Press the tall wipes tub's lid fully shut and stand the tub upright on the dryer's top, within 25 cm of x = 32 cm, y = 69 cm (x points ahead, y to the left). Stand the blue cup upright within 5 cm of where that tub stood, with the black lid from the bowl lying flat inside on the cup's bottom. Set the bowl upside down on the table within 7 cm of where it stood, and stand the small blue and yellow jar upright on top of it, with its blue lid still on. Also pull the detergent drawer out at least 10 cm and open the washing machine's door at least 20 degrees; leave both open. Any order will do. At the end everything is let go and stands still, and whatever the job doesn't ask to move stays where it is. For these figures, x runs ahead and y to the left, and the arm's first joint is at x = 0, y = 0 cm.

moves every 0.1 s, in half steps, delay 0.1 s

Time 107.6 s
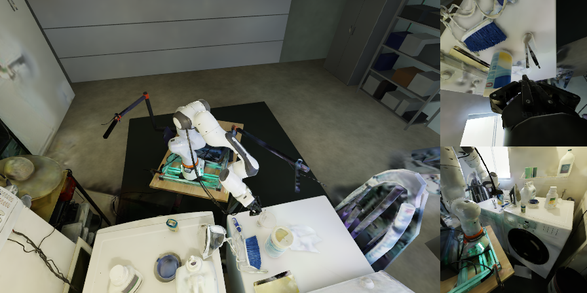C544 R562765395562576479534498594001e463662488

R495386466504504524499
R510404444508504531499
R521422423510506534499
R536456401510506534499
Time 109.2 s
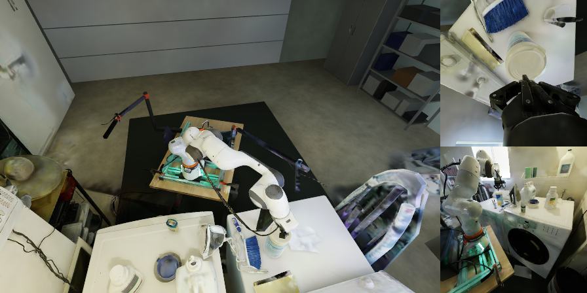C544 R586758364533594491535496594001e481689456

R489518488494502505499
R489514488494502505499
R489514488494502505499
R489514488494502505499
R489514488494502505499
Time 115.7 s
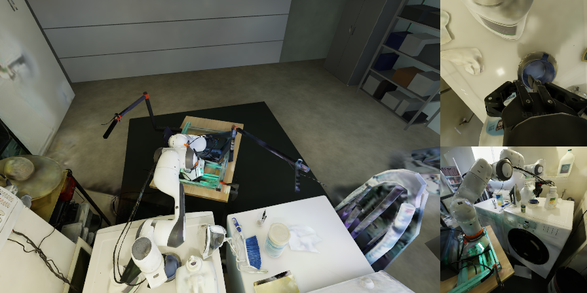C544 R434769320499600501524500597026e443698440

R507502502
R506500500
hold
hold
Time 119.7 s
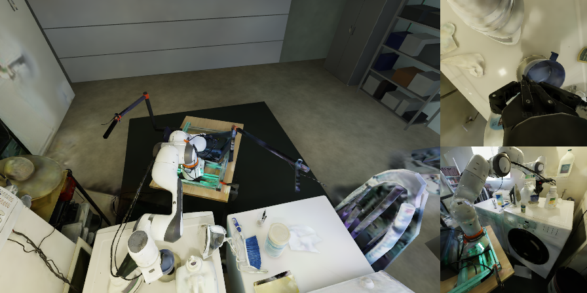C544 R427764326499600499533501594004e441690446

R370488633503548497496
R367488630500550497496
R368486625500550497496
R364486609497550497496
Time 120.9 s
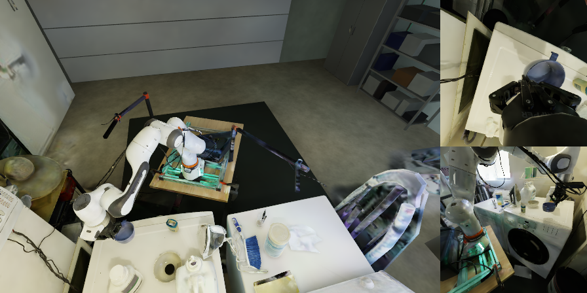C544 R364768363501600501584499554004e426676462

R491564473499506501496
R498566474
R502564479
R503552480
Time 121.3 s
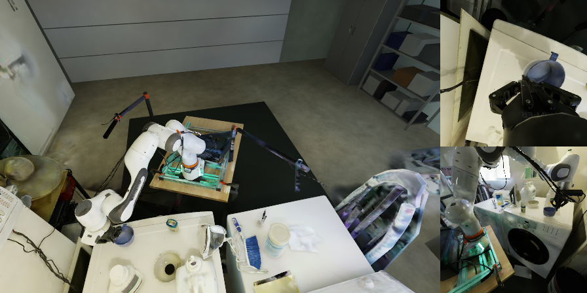C544 R362779362500600501585499552004e425679459

R503542480
R503522480
R505506482
R505506482
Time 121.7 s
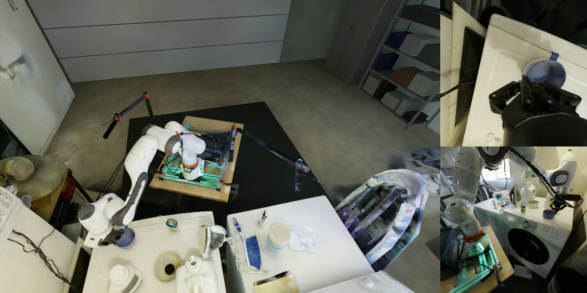C544 R362784362500600501586500552004e424681458

R505506482
R505506482
R505506482
R505506482499500499524
R503506483499500499524
R502506487499502499523
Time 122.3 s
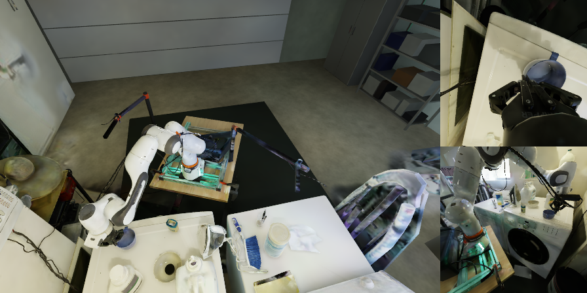C544 R364785361500600500586500552015e424681457

R493498493500500500513
R489486497
R489480500
R494484503
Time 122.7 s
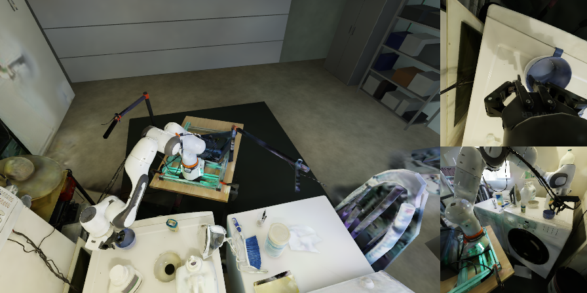C544 R363786359500600499586501551028e424682456

R503490506
R507496507
R507498507
R504498507
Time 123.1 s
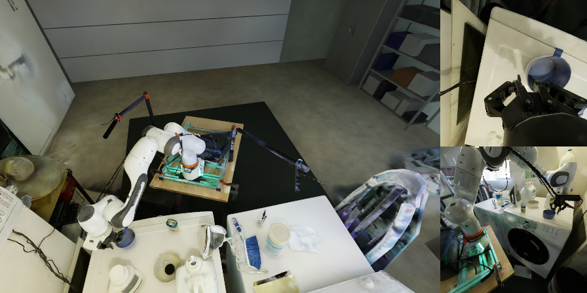C544 R363785359500600500586500551028e423682457

R501498507
R500498506
R500498506
R498498504
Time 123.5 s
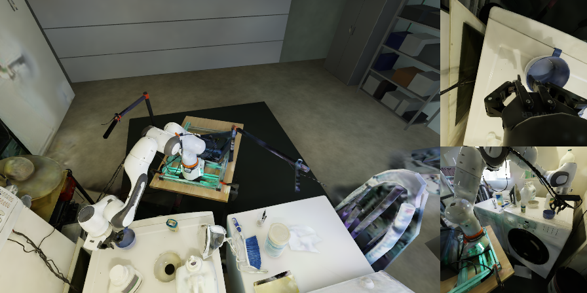C544 R363785359501600500586499551028e423682457

R498498504
R498498504
R500498506
R500500506
R498500504
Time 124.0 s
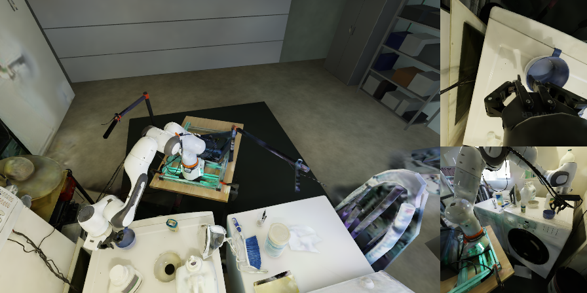C544 R363785359501600500586500552028e423682457

R500502506
R500502506
R501502504
hold
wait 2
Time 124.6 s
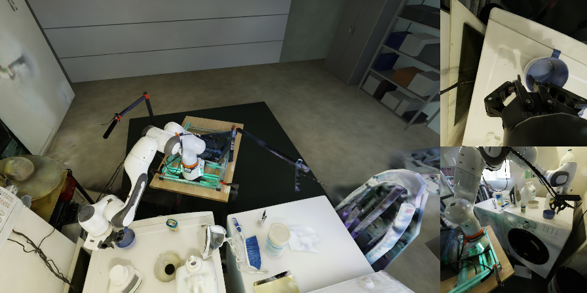C544 R363785360500600500585499552028e424682457

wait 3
R499482499
R499464499
R503436497
R509414497
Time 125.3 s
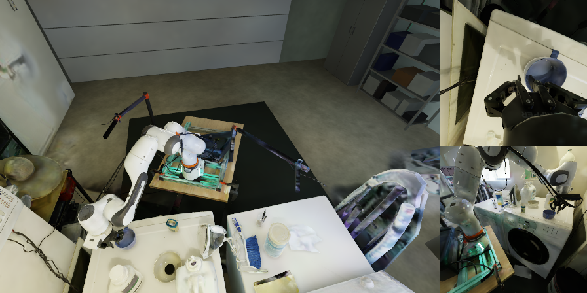C544 R363783360500600500585500552028e424681458

R541426494500496500500
R572446489500490500500
R615480485503484500500
R649506486503480500500
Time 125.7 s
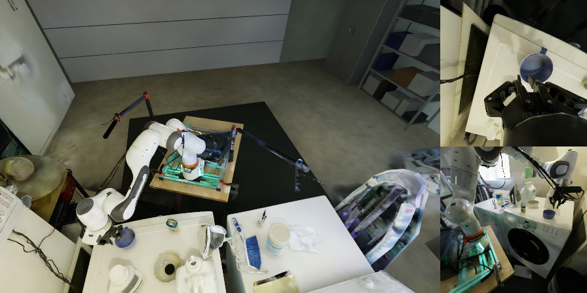C544 R368772359500600499583501555028e427677461

R667518485503478500500
R670520480500478500500
R664518467499478501500
R655516458497478500500
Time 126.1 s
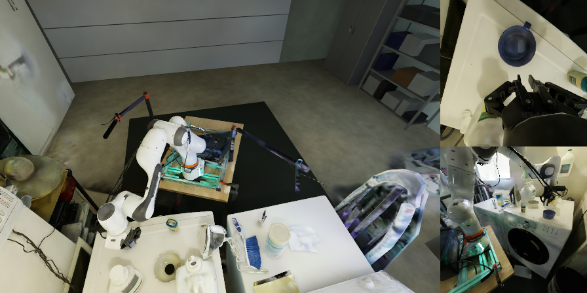C544 R396774356501600501574499568028e434674463

R648516441497480500510
R641516428497480500510
R631518415497482503520
R622520399497482503511
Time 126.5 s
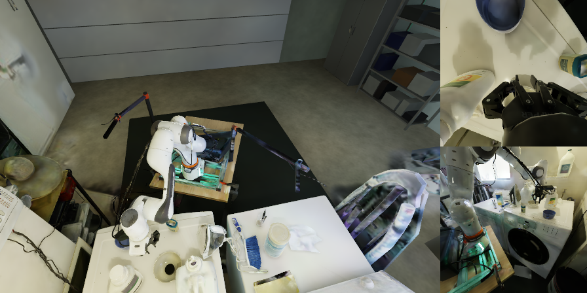C544 R420775350501600501564499577039e440674461

R604522397499484501522
R588524401499488501513
R560522421500492500519
R542518436501496499510
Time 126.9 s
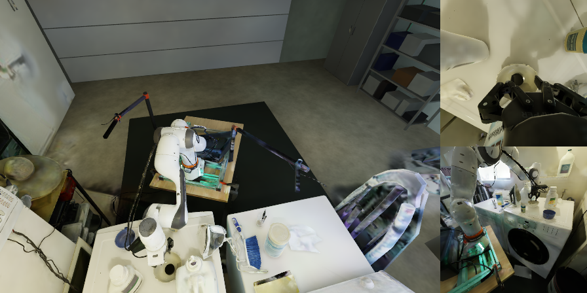C544 R436777339500600499556501583061e443678456

R521512453501500499507
R508506465
R502504473
R502504479
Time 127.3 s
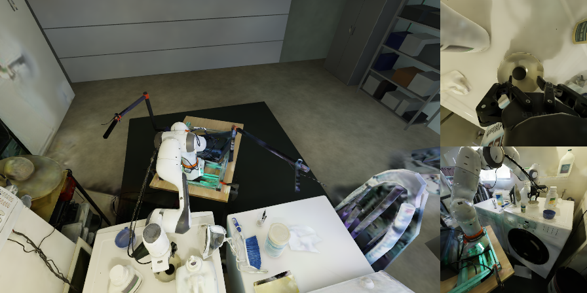C544 R438778336500600499555501584069e444682453

R502506482
R502508482
R502506482
R502502482
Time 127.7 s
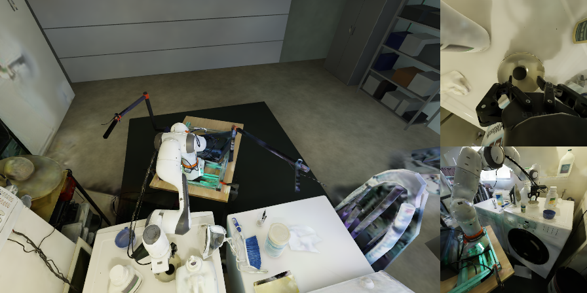C544 R438779335500600500555500583069e444683452

R502498487
R500494492
R499494499
R499496501
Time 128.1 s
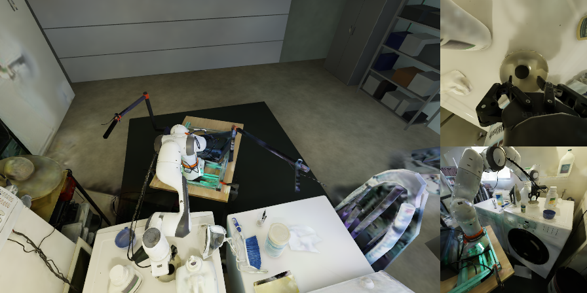C544 R438779333500600500556500583069e444684450

R498498504
R500500506
R501500504
R501500504
R501500504
R500500506
R500500506
R500500506
R500518503
R500536503
R499554501
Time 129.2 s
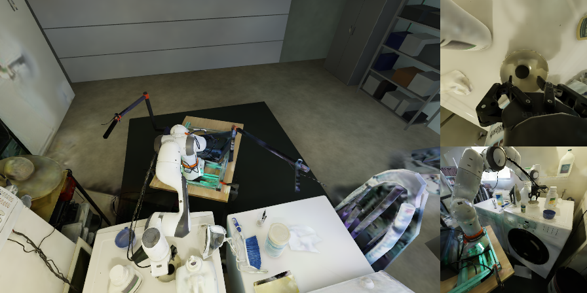C544 R438780333500600501556499583069e444685450

R499568496
R499568490
R499562490
R499548487
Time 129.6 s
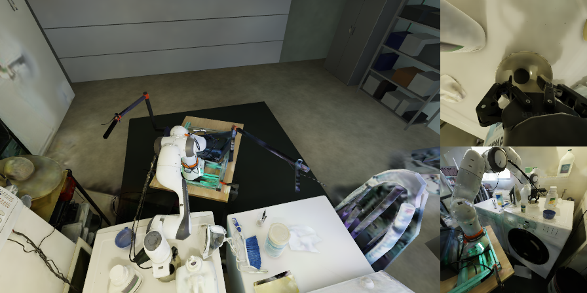C544 R438789334500600502556498583069e443687448

R499536487
R499522487
R500512489
R500506489
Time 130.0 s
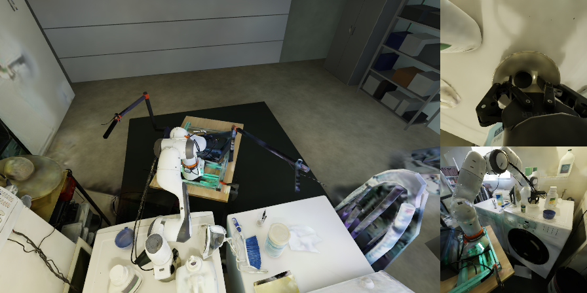C544 R438792334500600502556498583069e443688447

R499506490
R499506490496500501460
R499506490496500501460
R499506493497500500460
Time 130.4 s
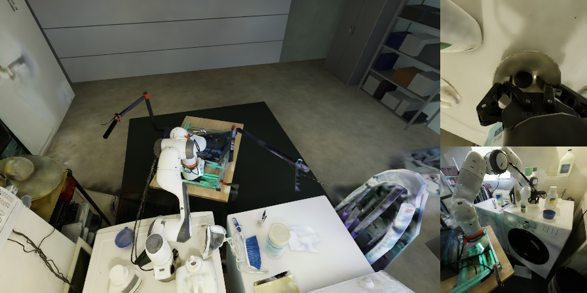C544 R438792334500600501556499583056e443688447

R500506494497500500460
R500504497500500500460
R501504499500500500460
R500504500500500500460
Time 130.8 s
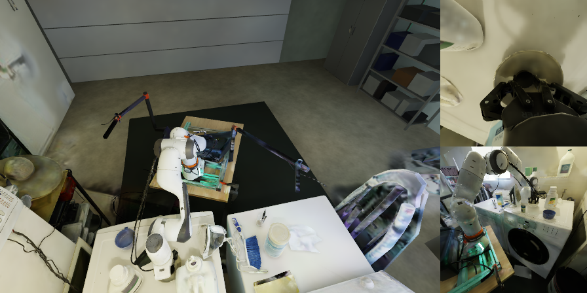C544 R438792333500600500556500583048e443688447

R500504500
R500504500
R500504500
R500504500
R500486500
R500468500
R500430500
R500392500
R494366505
R490354512
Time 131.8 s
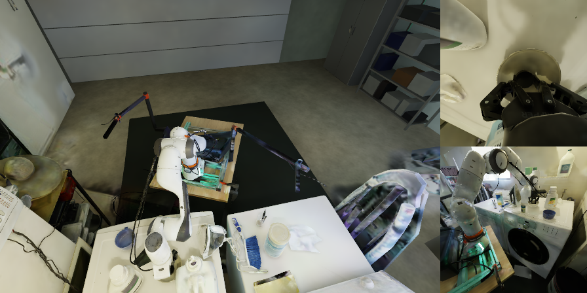C544 R438785332500600499556501583048e443686449

R458384534
R428418552
R390452573
R367474592506498500490
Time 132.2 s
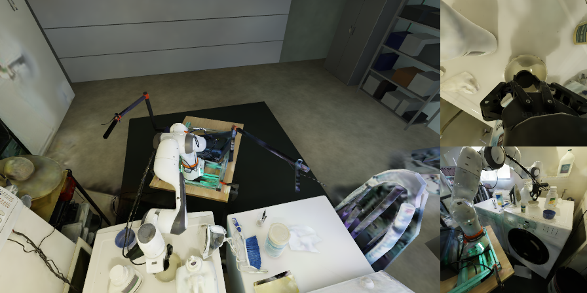C544 R430773334500600498557502582048e441681453

R355482603504496499490
R355482606
R361478606
R365478605
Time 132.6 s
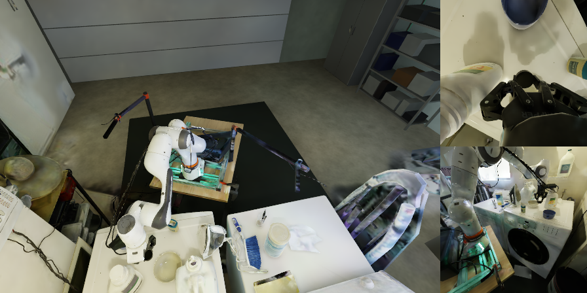C544 R406774347498600501557500582048e435677459

R372476601499496496490
R375476598497496494490
R390478587496496493490
R403478578496496493490
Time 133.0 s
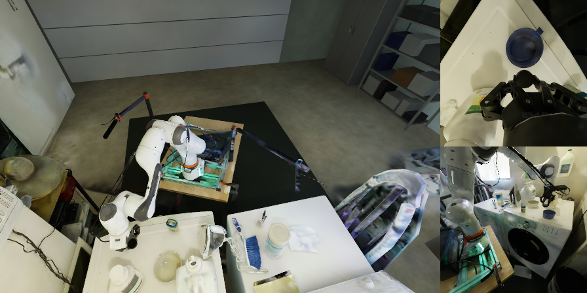C544 R383774361497600502557500582048e431673465

R433494557496498493490
R459510541496498493490
R488528522495496494490
R504540510496496496490
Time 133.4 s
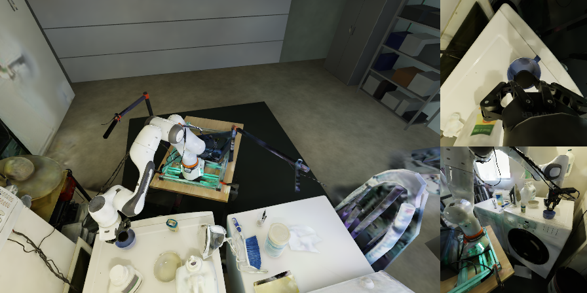C544 R372777368498600502557500582048e428673467

R508548503496496496490
R510554499497498494490
R507546496497498494490
R509538495496498496490
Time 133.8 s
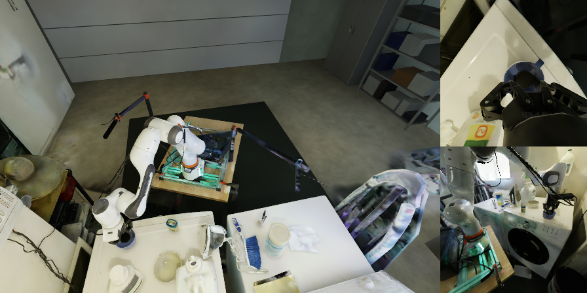C544 R373785369498600502557500582048e427674466

R507524493495498494490
R509516492495498494490
R507502493495498494490
R509494495497498494490
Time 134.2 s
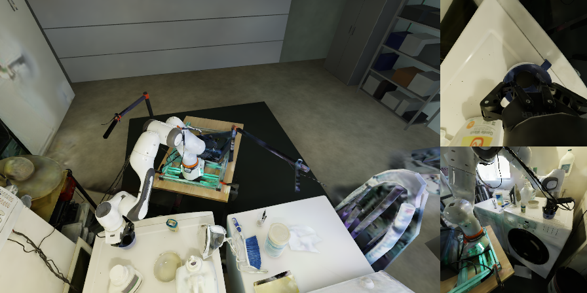C544 R373791369498600501557500582048e426675464

R509492497497496494490
R509492497497496494490
R509492497497498494514
R509492497497498494510
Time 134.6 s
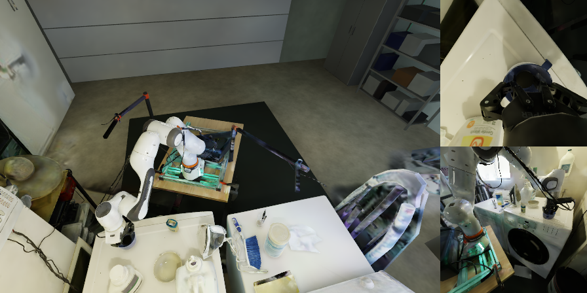C544 R373792369498600501557500583048e426675464

R506492497499498496510
R503494500500498497505
R501496501
R500496503
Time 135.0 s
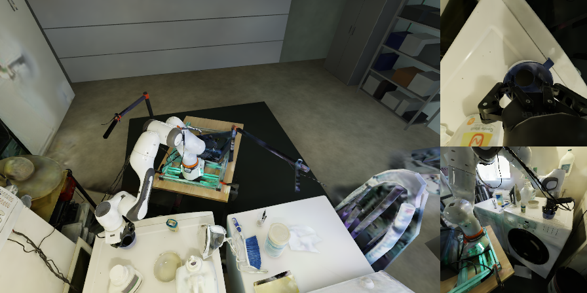C544 R374791368500600500556500583059e426675464

R500496503
R500494503
R500494503
R501494501
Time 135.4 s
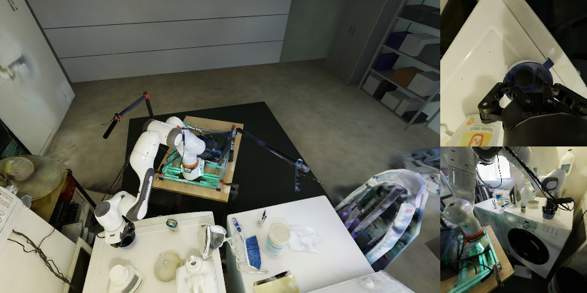C544 R374791369500600500556500583059e426675464

R500494500
R499494499
R499494499
R499496499
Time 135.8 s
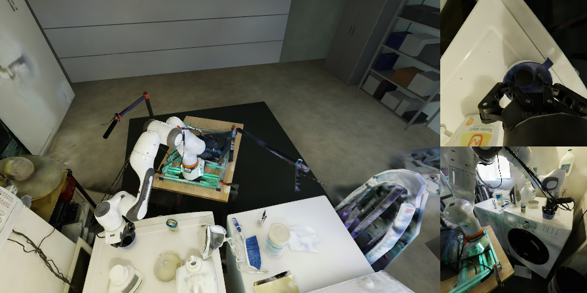C544 R374791369500600501556499583059e426675464

hold
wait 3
R500480500
R500460500
R500426500
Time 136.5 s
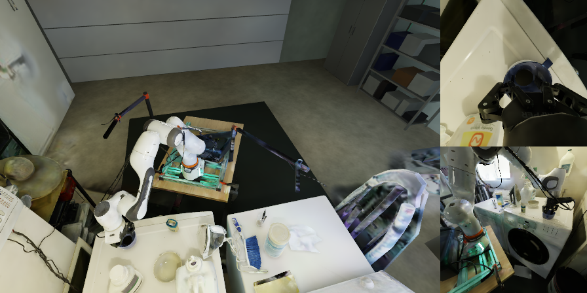C544 R374789369500600501556499583059e427674465

R500400500
R507394499499498501500
R514398498497496503500
R554436490490486504495
